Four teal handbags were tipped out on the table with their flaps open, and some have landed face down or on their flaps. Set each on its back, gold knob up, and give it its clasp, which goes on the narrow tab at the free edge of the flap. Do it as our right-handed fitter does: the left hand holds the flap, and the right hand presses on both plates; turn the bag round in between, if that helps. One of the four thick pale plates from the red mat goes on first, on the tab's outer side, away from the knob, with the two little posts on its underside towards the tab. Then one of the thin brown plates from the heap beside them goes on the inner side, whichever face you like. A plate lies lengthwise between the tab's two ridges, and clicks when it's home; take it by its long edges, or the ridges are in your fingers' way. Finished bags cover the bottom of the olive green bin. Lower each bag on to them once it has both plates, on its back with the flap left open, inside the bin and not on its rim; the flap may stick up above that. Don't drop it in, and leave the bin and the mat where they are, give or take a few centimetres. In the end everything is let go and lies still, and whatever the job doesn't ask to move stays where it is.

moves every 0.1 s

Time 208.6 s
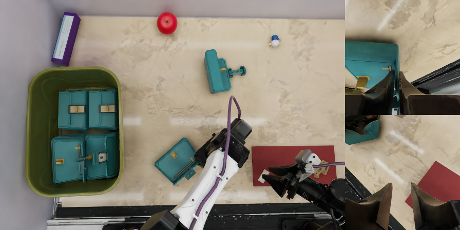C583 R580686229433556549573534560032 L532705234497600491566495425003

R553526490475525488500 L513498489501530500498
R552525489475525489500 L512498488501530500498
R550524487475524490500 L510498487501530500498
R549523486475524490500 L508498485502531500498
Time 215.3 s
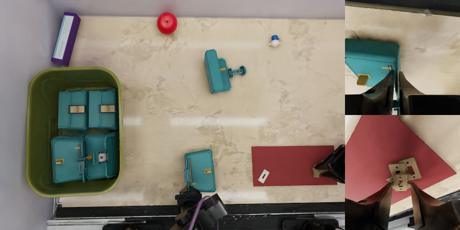C583 R645716227499600498570499428032 L522706211509599506401509491003

hold
hold
hold
hold
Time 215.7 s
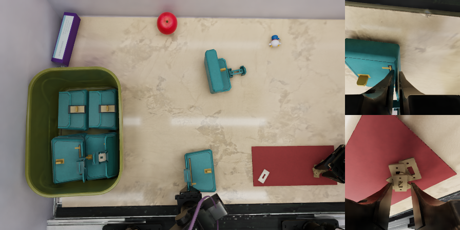C583 R645717227499600498570499428032 L522706211509599506401509491003

R500499500500500500468
R500499500500500500468
R500499500500500500480
R500499500500500500482
R500499500500500500482
R500499500500500500482
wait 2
R500493500
R500486500
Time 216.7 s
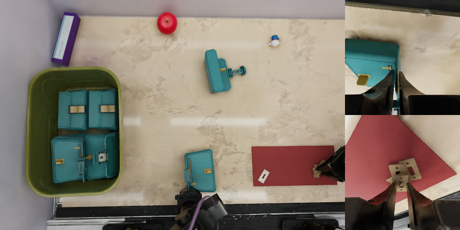C583 R645717227499600498570499428019 L522706211509599506401509491003

R496475501502498500490
R494463503505496500490
R484460507512490501490
R473463507516485502490
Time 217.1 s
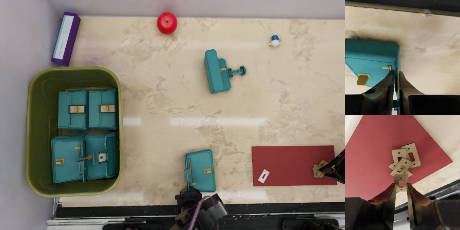C583 R643708227500600503572502431020 L522706211509599506401509491003

R464473504517480504490
R459482501516478506490
R459490498514478507490
R460492501515477507490
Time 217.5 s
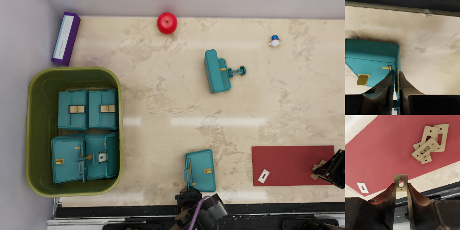C583 R631702227495598517585514448020 L522706211509599506401509491003

R462491505518477507490
R462490509519476507490
R463489510520476507490
R462489511520476507490
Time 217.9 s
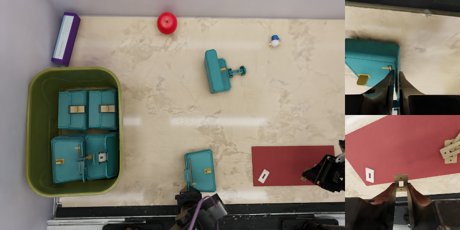C583 R620700226484594529593524471020 L522706211509599506401509491003

R462490510520476508490
R461489511520476509490
R461488512520476509490
R460487512520475509490
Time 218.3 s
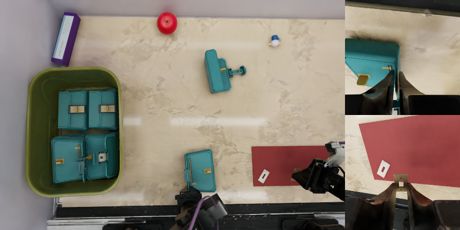C583 R610699226471588537594533496020 L522706211509599506401509491003

R459486512521475510490
R458485511521475510490
R458484511522475511490
R457483512522475511490
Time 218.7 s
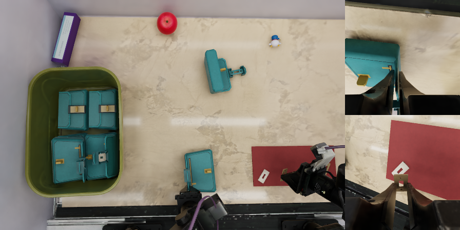C583 R599697226456580541590538522020 L522706211509599506401509491003

R457482512522475512490
R456481512523475512490
R455480511523475512490
R454480511524475513490
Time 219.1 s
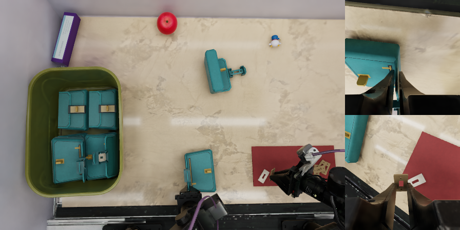C583 R590695226443571541581540543020 L522706211509599506401509491003

R453478511524475514490
R453478510524475514490
R453477509524476514490
R452476509525476515490
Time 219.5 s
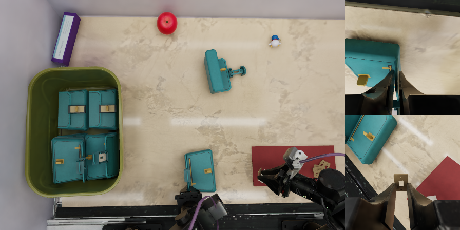C583 R578693226428559537566539565020 L522706211509599506401509491003

R452475508525476516490
R452474508526476516490
R451472507527476517490
R451470506528476517490
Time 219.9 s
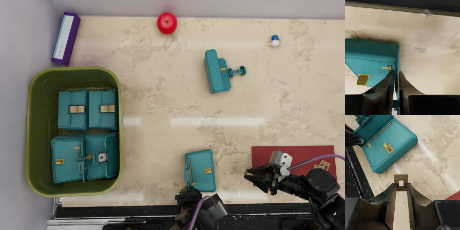C583 R566692227416547529547534581020 L522706211509599506401509491003

R451470505528476518490
R451469504528476518490
R449469504528476519490
R446466504528476520490
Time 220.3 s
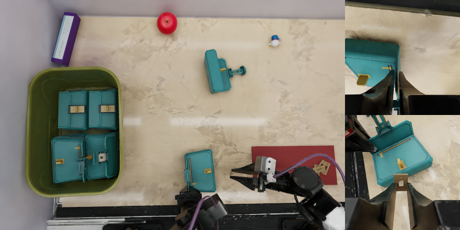C583 R553692226407533515524524594020 L522706211509599506401509491003

R443465505527477520490
R444463506526479519490
R450465505523482518490
R462469503519486515490
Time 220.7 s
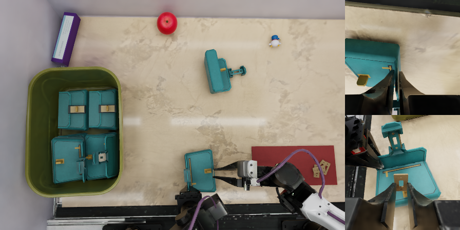C583 R540691226403523503507514599020 L522706211509599506401509491003

R469474502515489513490
R474478502512491511490
R475481502510492509490
R477482502509493508490
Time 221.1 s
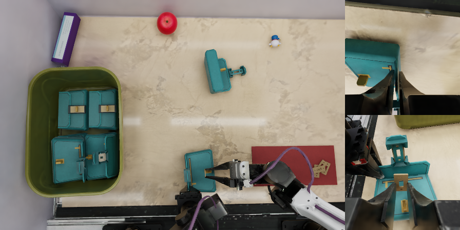C583 R534690226402519498499509600020 L522706211509599506401509491003

R480483501509494507490
R482483501508494507490
R483484501508494507490
R482485502508495507490
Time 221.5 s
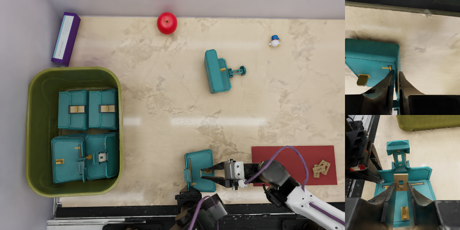C583 R531691225402518495497508600020 L522706211509599506401509491003

R483485501508495507490
R486484501507495507490
R489482503507496507490
R491481504507497507490
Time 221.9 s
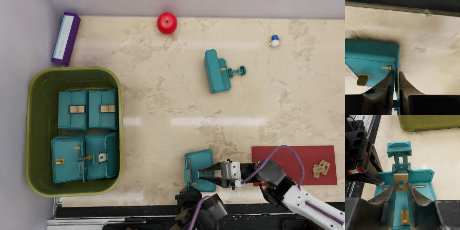C583 R529691225402518494495508600020 L522706211509599506401509491003

R491481503507497507490
R491482503507497507490
R492484503507497506490
R495489501505498505490
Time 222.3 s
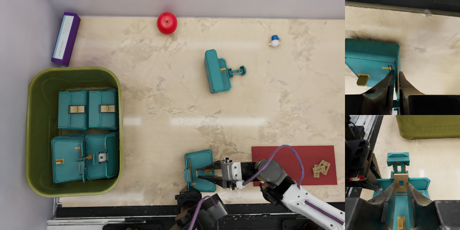C583 R527687226401513493493502600020 L522706211509599506401509491003

R498495499503498502490
hold
R500502499
R500502500
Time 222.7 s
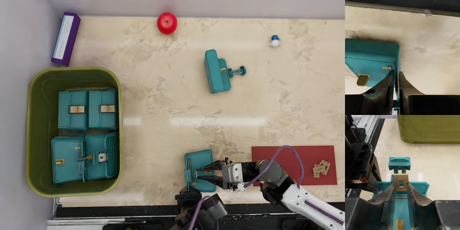C583 R526686226401512491491500600020 L522706211509599506401509491003

R500502500
R501502500
R501502500
R501502500
R501502500
hold
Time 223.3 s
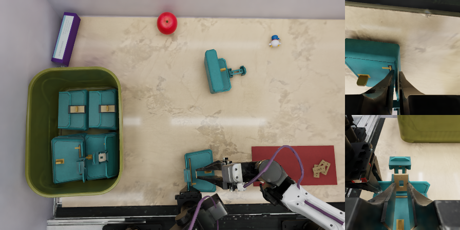C583 R526687226401512491491500600020 L522706211509599506401509491003

hold
hold
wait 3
R498501500500501501490
R495502498
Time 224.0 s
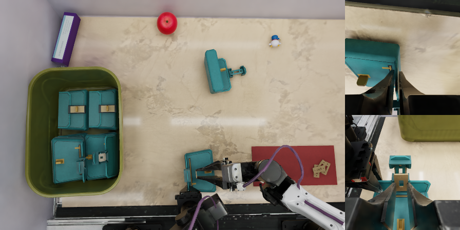C583 R526687225401513491491501600020 L522706211509599506401509491003

R493502498
R491502499
R493501501
R491499503
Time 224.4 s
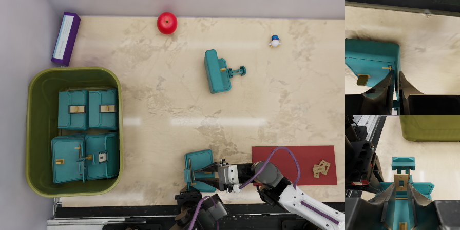C583 R525688224401514491491501600020 L522706211509599506401509491003

R491498503
R492498503
R494498502
R497498503
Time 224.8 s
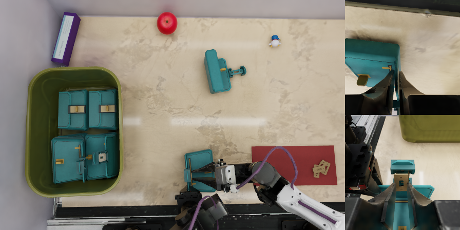C583 R523689224401513491491501600020 L522706211509599506401509491003

R498497502
R498497502
R498497502
R498498502
R498499501
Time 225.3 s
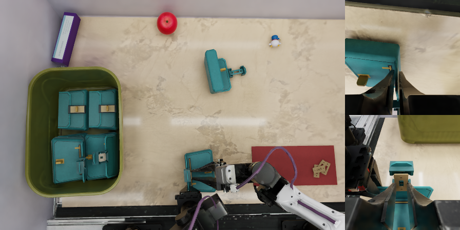C583 R523688225401512492492500600020 L522706211509599506401509491003

hold
hold
hold
hold
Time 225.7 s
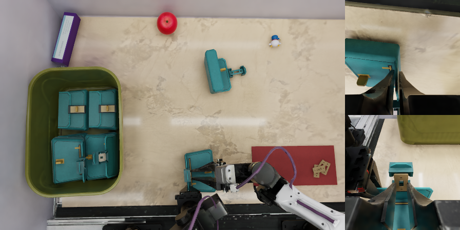C583 R522688225401512492492500600020 L522706211509599506401509491003

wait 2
R500500499
R499500498
R497501498500500501490
R496501498
R495501498
R494501498500499501490
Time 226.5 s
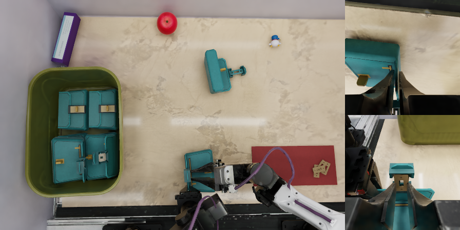C583 R521688224401512492492500600020 L522706211508599506401509491003

R493497498501499502490
R492494498501498504490
R494500496497499501490
R495506493492499498490 L502499501
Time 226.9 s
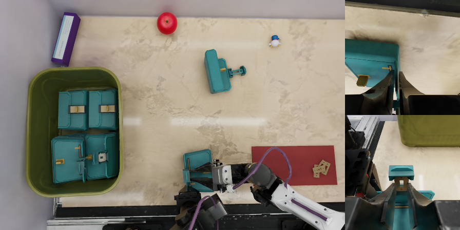C583 R520688224401510492492501600020 L521706211507600506401508490003

R493499495497498500490 L503499501
R491492497504498504490 L504499502
R491495497505498503490 L505499502
R492499497505498502490 L506499502
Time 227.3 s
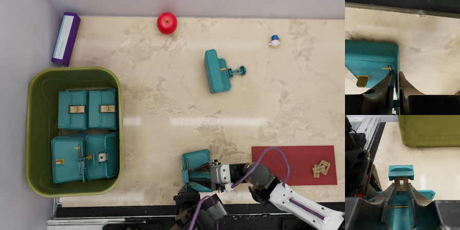C583 R519689224401510491491503600020 L520706211506600506401506489003

R492501496505497500490 L507499502501501497498
R493503496505497499490 L507498502501501497498
R493501495502498500490 L508498502501501497498
R493498495500498501490 L508498502500502496498
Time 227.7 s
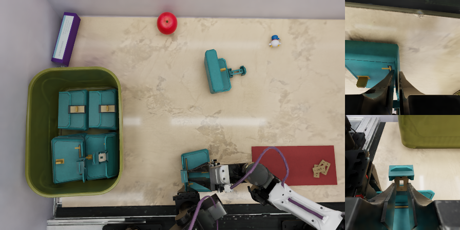C583 R518689224401510491491501600020 L520706211505600507401506489003

R493498495 L508498502500502496498
R493498495 L508498502501502497498
R494498494 L508498501501502497498
R494498494 L508498501501502497498
R494498494 L508498501500502497498
R494498494 L508498501500502497498
R494498494 L508498501501502497498
R494498494 L508498501500502497498
R494498494 L508498501500502497498
R494498494 L508498501500502497498
R494498494 L508498501501502497498
R494498494 L508498501501502497498
R494498494 L508498501500502497498
R494498494500498501514 L508498501500502497498
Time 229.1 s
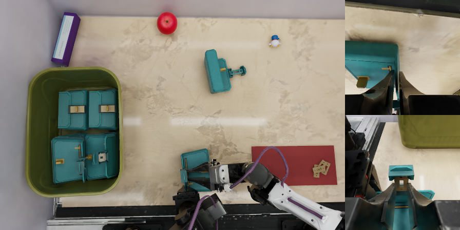C583 R518689224401509491491501600020 L520706211505600507401506488003

R494498494500498501511 L508498501500502497498
R494498494500498501510 L508498501501502497498
R495498495 L504499500
R495498496 L504498500
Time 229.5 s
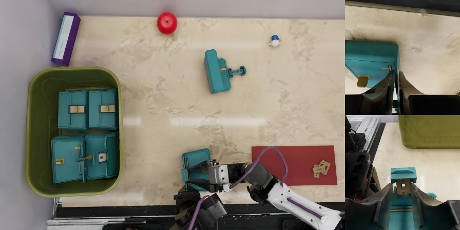C583 R517689224401509491491501600030 L521706211506600507401507489003

R496498496 L504498500
R496498496 L504499500
R496498495 L504498500
R508497497 L503498500
R520496498 L503499500
R535495499 L503499500500500498517
R547495500 L503499500500500499517
R550494500 L496499500500499501515
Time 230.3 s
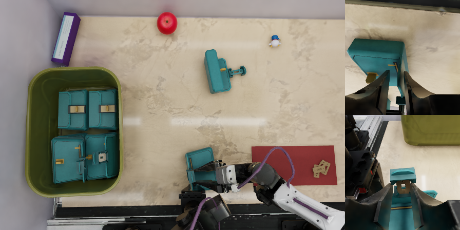C583 R524688224401509490490502599030 L527705212515598508401516495019

R538494501 L482502498498495507500
R531495500 L474505490492491508500
R528498497 L470506483486489507500
R531501498 L472506481483488506500
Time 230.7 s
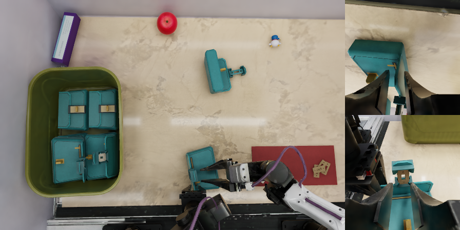C583 R531686224401508489489502599030 L527705211516599505402516493019

R531500500 L475505483482488506500
R527500499 L479504484484489505500
R524501498 L481504485485490506500
R519502497 L482507487484491507500
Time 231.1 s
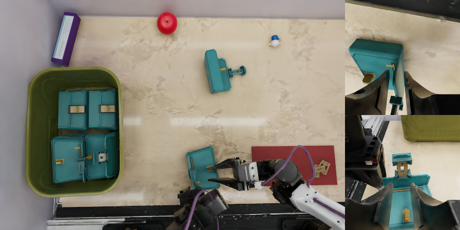C583 R535685225401507489489501599030 L527704211519598498403518486019

R516503497 L483508490484491508500
R514503497 L485507493484491507500
R514504497 L486507493484491507500
R513504498 L485506490485493507500
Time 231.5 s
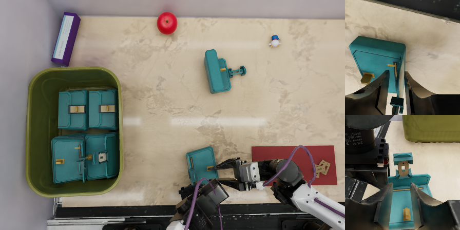C583 R536685225401507488488501599030 L528705213520598491404518479019

R513504498 L483507487488494507500
R511504499 L481507485490496508500
R507504499 L481506484491497508500
R503504498 L481506485491497508500
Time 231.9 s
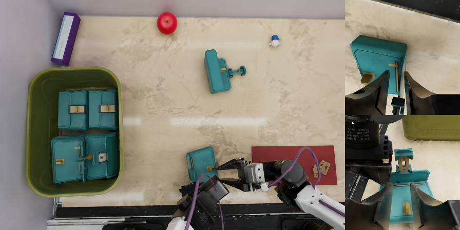C583 R539685225401507489489500599030 L528705213520597489404518478019

R501504499 L481506485491496508500
R500502499 L481506487492497508500
L484505489494497507500
L488503492496498505500
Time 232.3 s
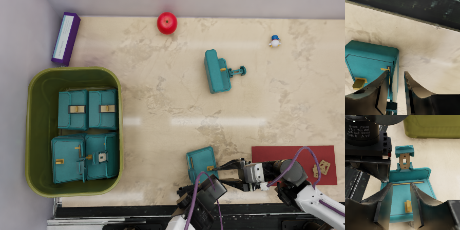C583 R539686225401508488488501599030 L526706211517597484404513476019

L492502494497498503500
L494502495498499503500
L495502497
L496501497
